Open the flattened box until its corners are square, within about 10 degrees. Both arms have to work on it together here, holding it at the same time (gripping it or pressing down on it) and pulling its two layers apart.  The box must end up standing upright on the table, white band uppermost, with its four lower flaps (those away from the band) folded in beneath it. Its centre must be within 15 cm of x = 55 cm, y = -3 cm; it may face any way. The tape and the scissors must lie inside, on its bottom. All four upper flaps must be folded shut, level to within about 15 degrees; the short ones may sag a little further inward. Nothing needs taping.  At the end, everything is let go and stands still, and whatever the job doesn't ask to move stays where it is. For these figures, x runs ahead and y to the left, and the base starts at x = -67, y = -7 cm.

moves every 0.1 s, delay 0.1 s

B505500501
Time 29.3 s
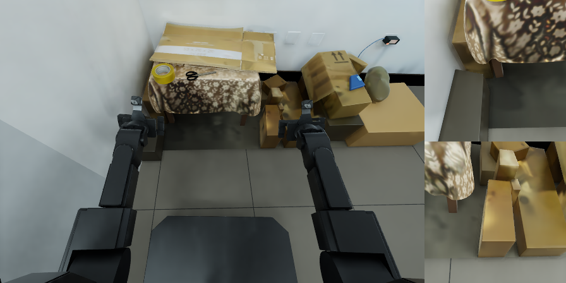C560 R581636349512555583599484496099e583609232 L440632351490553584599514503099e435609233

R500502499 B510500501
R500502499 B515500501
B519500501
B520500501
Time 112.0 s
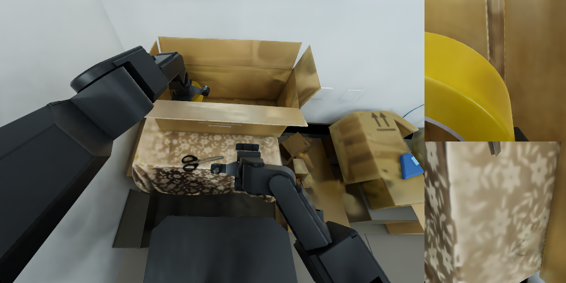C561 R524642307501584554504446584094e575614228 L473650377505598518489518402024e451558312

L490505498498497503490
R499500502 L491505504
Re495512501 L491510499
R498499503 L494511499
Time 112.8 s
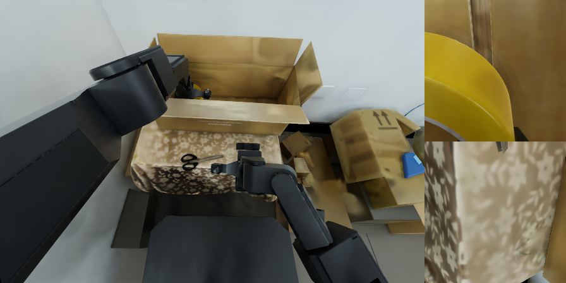C560 R524634306502585553503447585094e574609228 L471644376500599516489516402024e459550313

R498499504 L499507501
R500501503 L498508502
R501500502e496512503 L496509501
R499499503 L495509501
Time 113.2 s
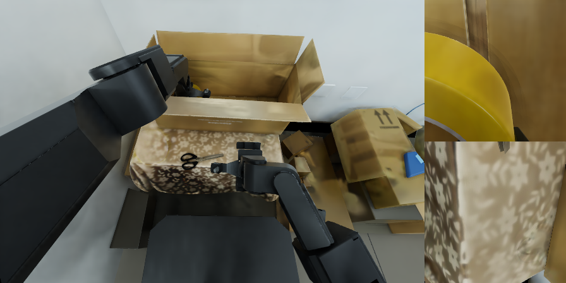C560 R527632306502585552503448585094e575610228 L473645377499599515490515402024e461550314

R498500504 L501511502e501512500
R499500504e492515504 L497510500499500499490e504510501
R499498505 L494511499
R498498505 L497508502
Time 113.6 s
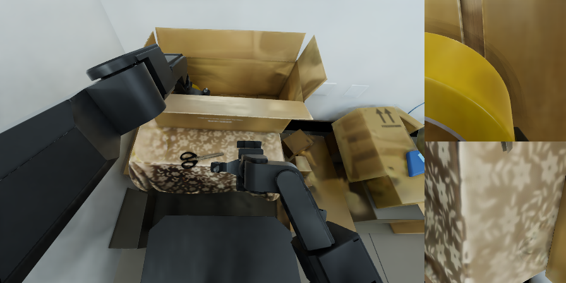C560 R528631303501585552502448585094e576612226 L474646373501599514491514401024e462552310

R499499506 L499508502
R500499505 L499506501
R501497504 L500507499
R501497504e493514506 L501506500498500501490e500510501
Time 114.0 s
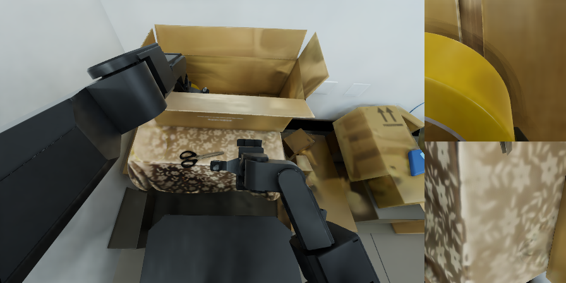C561 R525628303502585552503448585094e570611226 L471644375502599515491515402024e459550312

R499497506e495513506 L501507501e499510501
R499501507503501501500e493514506 L503508504e500511501
R500505505 L502512501e501512499
R499503504 L501509500
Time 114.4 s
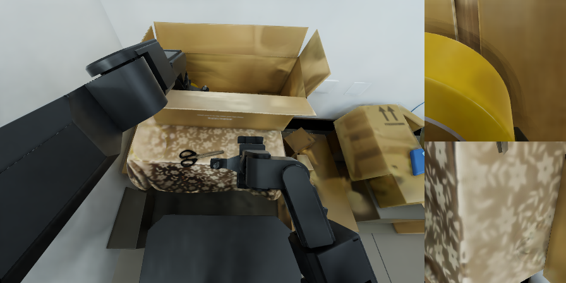C560 R524623304500585553502447585094e570610227 L469641374501599513492513401024e459547311

R500500503 L502510500
R502498503e498508503 L502509499
R498497505502500502500 L502507499499499500509
R501498504 L501506498
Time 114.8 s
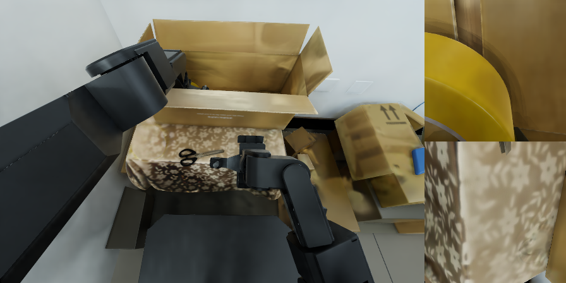C561 R531626302501585552501448585094e574614225 L476645372502599514492514401024e465551309

R499497505502501502500 L502505500
R500499504e503501503 L502504500
R500498503e504498502 L502504498
R500498503 L502504498500500500521
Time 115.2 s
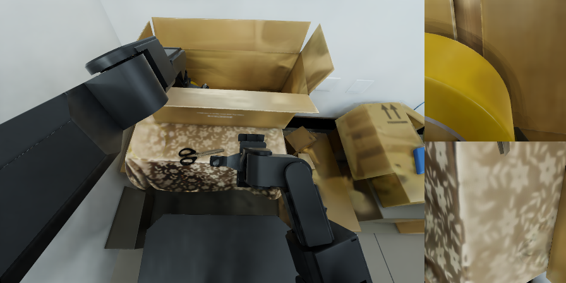C561 R530625302500585552503448585094e574614226 L476643373501599513492513401025e465550309

R501498504 L502504498500500500521
R501498503 L501504497499500501513
R502499502 L501504497
L501504497
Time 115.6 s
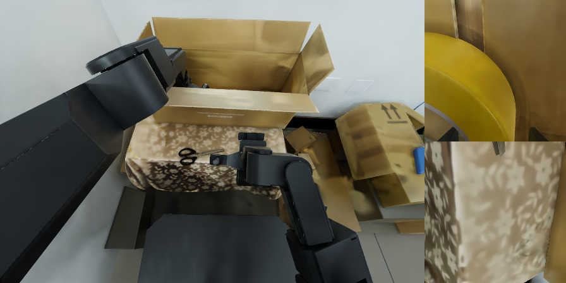C561 R530624303500585553503447585094e574614226 L476643373501599513492514401045e466550309

L499504498
L498503499
L499502499
hold
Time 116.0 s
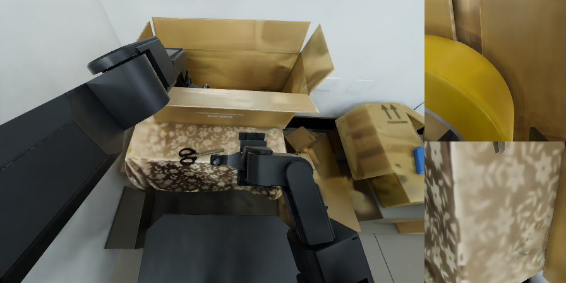C561 R531624303501585553503447584094e575613226 L476643373501599513492513401045e466550309

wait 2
R510486497508499500482 L500495502
R510486497508499500482 L500477501502500500500
R520478493511499498492 L500455502504500500500
R522467486509499497485e511496482 L501432503507500499500e400529477
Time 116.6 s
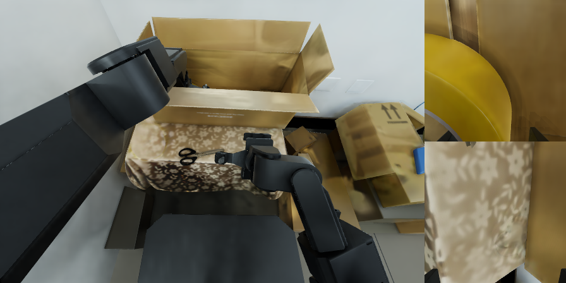C561 R534622304499578563503437578075e582612225 L477642372497599512493511401045e461551308

R528443491514502498484e504498486 L501411508513503495500e401530473
R513456502512505505475 L497424508513503495500e427522477
R519468500510504501484 L498417510517504496500e442519478
R530464501511506499493 L500419509519503495500
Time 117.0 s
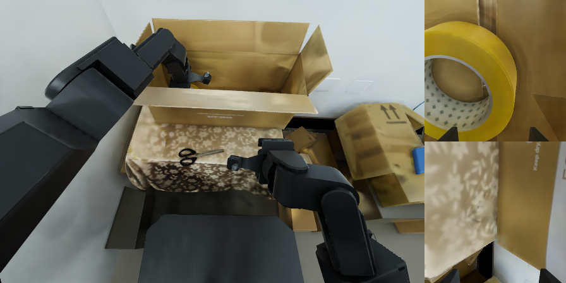C561 R541607301500568574503426568041e587611221 L477621373498598521493521402045e441559303

R538455504513506498485e515498502 L502431501520503495500
R534456508512504500485 L503443491518502497500
R536458516511503500476 L501451483519502498500
R539459520511503498485 L499451480522502497500e466512477
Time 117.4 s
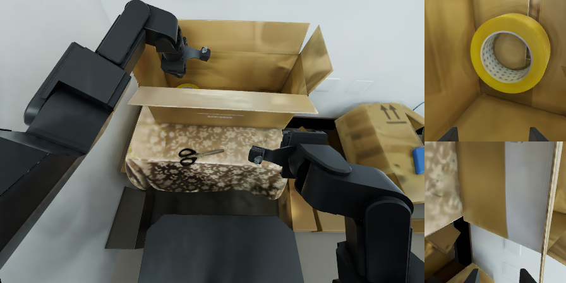C561 R553590304502556583505417555016e594609224 L478598372502590544493544411045e429566295

R540463525509504498484 L499456470521502497500e463512474
R535468527506503499492e535483532 L496463461519503501500
R532475530505504499500e534481531 L504478456514504499500
R528485529502502497500 L505485456511503499500
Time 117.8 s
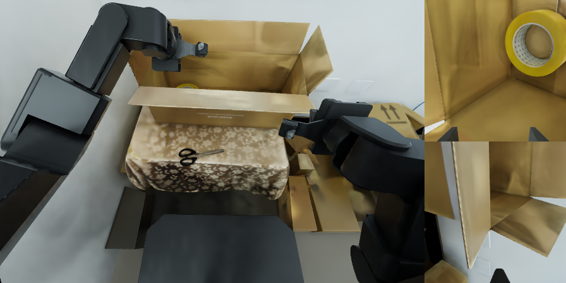C561 R565577313504546589503411546000e603604234 L479585360505576565495565424045e420572286

R522489527 L500486459509502500500e475505478
R515492519 L499489470506502500500e476496486
R518493520500503500500e516488515 L496495470506503502500
R517493524e518485517 L500501463505502500500
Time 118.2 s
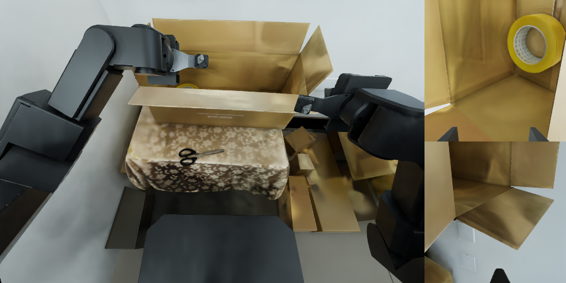C561 R570573321505544589504410544000e610598241 L478581350506570571496571430045e414575279

R519491529 L500503455505502500500
R510495520 L499499470503502501500e481495487
R509499518 L498499472503502501500e480491490
R510499522 L496503468503502503500
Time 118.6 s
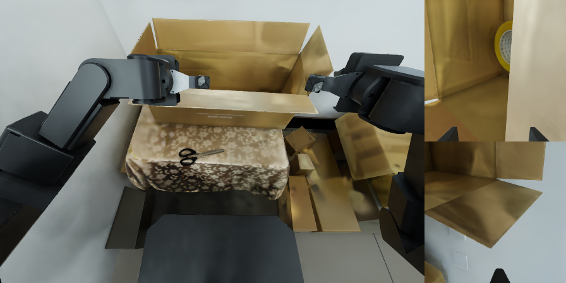C561 R575569329506544590504410544000e615593247 L479584338507567574497574433045e410579272

R515496528 L500505459503502501500
R512498520e510489512 L502509466
R508502512e509492506 L501514472498501501513e489499490
R506503509 L499520474496499502513e490499491
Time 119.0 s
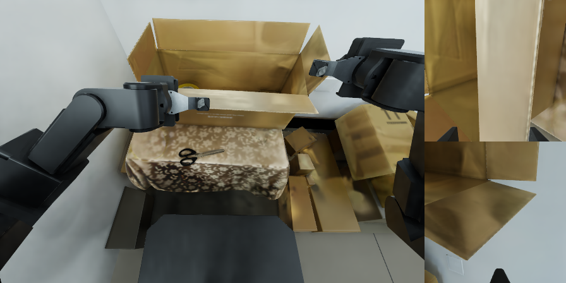C561 R578567337506544589504410544000e617590252 L480587327507566575498575434048e407581266

R506500511 L499526470495500503507
R506500508 L501530472493499501513
R505501504 L503533473491498501512
R504502501 L504531478491498501507e501507493
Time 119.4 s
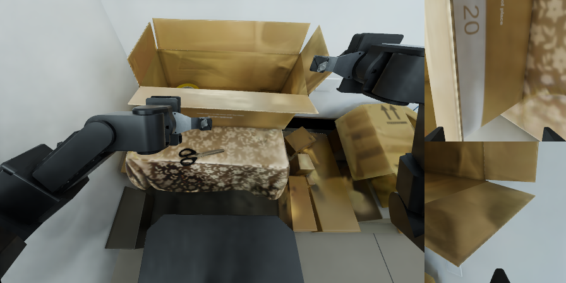C561 R579567340505545589504411545000e618588253 L480597318503571570499570429065e406583262

R503502501 L504523483493499500500e499502498
R503502501 L503527491490498501512
R503502501 L501535493484497501512
R503502501 L503531494486498500506
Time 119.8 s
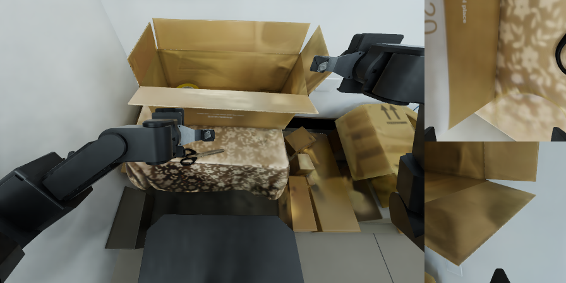C561 R580567340506545589504411545000e618588253 L480607314500579561501561421076e407585260

R501501501 L504530497487497500512e503499510
L504535495483497499512e504496514
L501525500488498501507
L500520505490497501505
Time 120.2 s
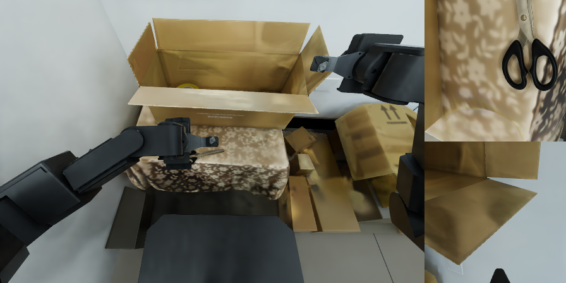C561 R580568340506545589504411545000e618588253 L482621311497591542505542410091e410585263

L504521503488498499505e503493518
L502522505489498499500e502489521
L497512505494499502500
L495511502494498502500
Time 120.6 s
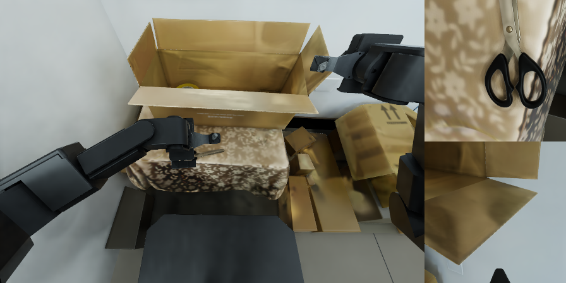C561 R580568340506545589504411545000e618588253 L483629313498595530508530405095e411583268

L499512500493499500500e498489514
L501510503494499499500e499486518
L496507504495500501500
L495508502495499501500
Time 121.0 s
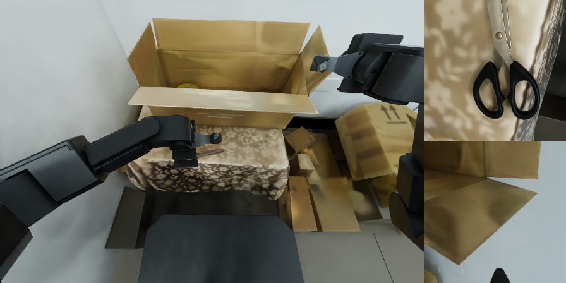C561 R580568340506545589504411545000e618588253 L485632313499597523509523403095e412580272

L496508502496499501500
L498506501495500500500e498486515
L501505501495500499500e499483518
L495501505
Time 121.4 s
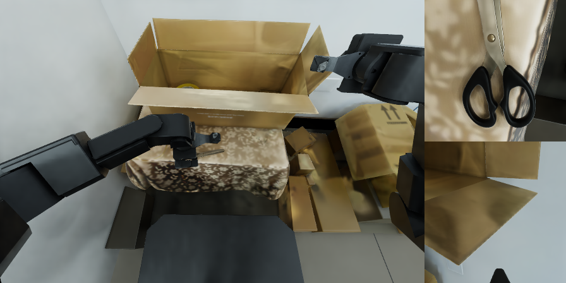C561 R580568340506545589504411545000e618588253 L485636313500599516510516402095e413579275

L495502500
L496501498
L496500499
L496500499
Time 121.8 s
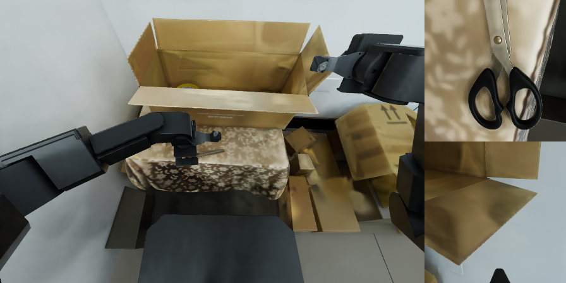C561 R580568340506545589504411545000e618588253 L485636314499599516510516402095e413577277

L495500499
L497499499
L497499500
L497499500
L497499501
L497499501e497495504
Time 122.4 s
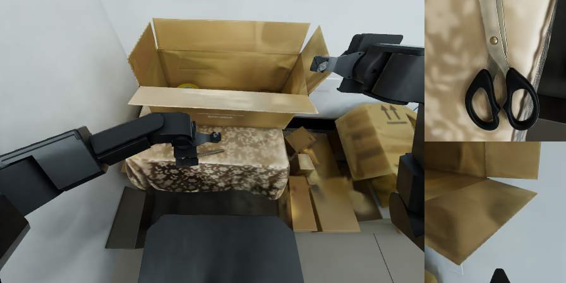C561 R580568340506545589504411545000e618588253 L485637313499599515510515402095e413576277

L498499500
L498498500
hold
hold
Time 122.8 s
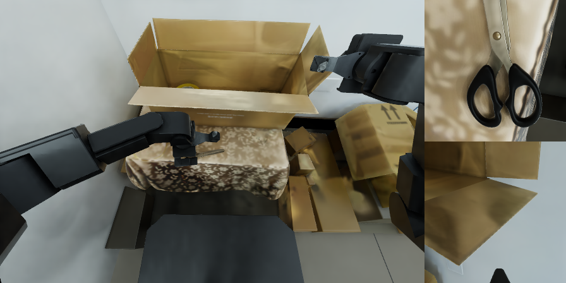C561 R580568340506545589504411545000e618588253 L484636314499599515510515402095e412575278

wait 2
L495509498496500500500
L490517496492500499500
L487516500494499501500
L489515503496498502500e500491507
L495515502497499501500e503492509
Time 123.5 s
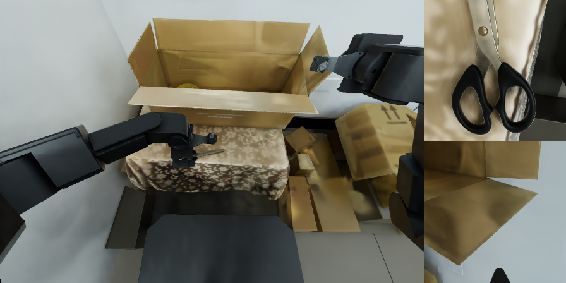C561 R580568340506545589504411545000e618588253 L483642312502600506510506401095e412575278

L494514504
L496509503
L499508501499500501500
L501509501
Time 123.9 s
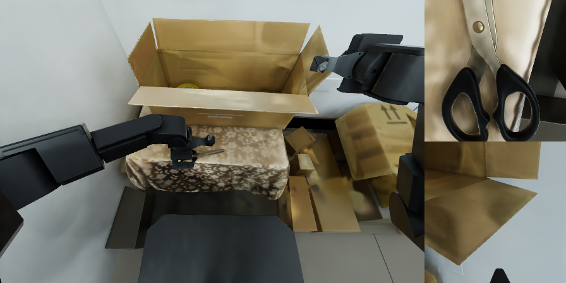C561 R580568340506545589504411545000e618588253 L481646313501600505511505401095e413573280

L501510501e506496507
L501509501499500501500e505496508
L501507503
L503506504499500500500
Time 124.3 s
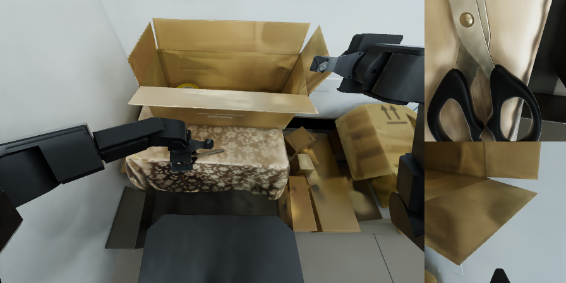C561 R580568340506545589504411545000e618588253 L479650312499600504511504401095e413573281

L506503503
L508500503500500499469
L509499502500501498469
L509499502500501499482
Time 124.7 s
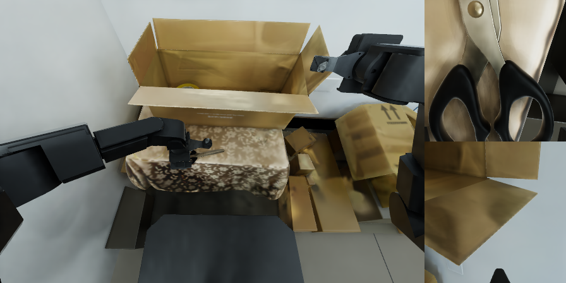C561 R580568340506545589504411545000e618588253 L478651313498600503511503401074e413573281

L507499502
L508499502
L506498502
L503498501500500499466
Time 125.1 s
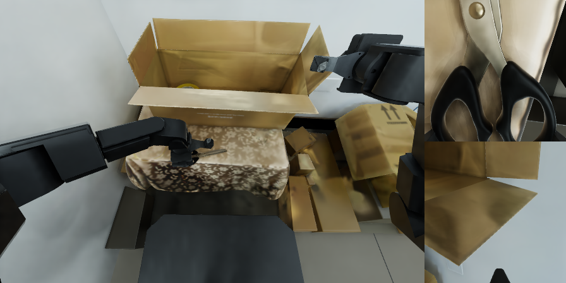C561 R580568340506545589504411545000e618588253 L480651313499600503511503401066e414573281

L502498501500500499466
L501499500500500500467
hold
L501498501
L501499500
L500499500
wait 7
L500477500508501501490
L500454501516502502490
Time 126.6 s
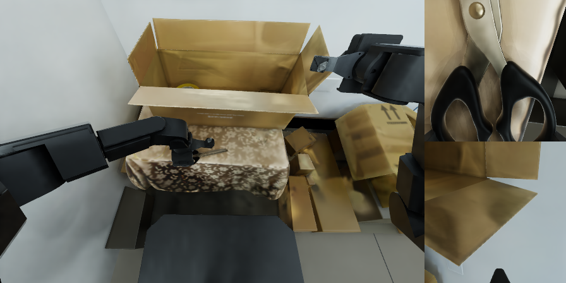C561 R580568340506545589504411545000e618588253 L480650313498600504512505401066e414573281

L505461495512505498490
L498482497505503498490
L494496500
L493497501
